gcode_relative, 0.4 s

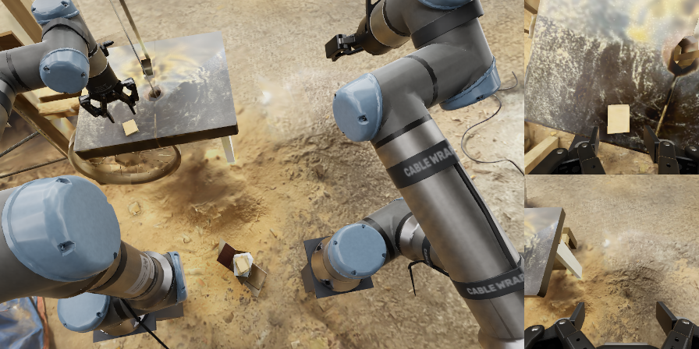R 380 -350 924, 47 1 -88, 0 -100 -1, 87. L 472 221 714, -11 -2 -99, 29 -96 -1, 57. Camera -88 -70 1455, 39 -7 -92, -18 -98 0

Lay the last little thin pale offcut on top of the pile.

T1 G91 G1 X0.0 Y0.0 Z0.0 A0.0 B0.0 C0.0 S87.3
T2 G91 G1 X-2.0 Y-0.7 Z-19.6 A0.0 B0.0 C0.0 S57.3
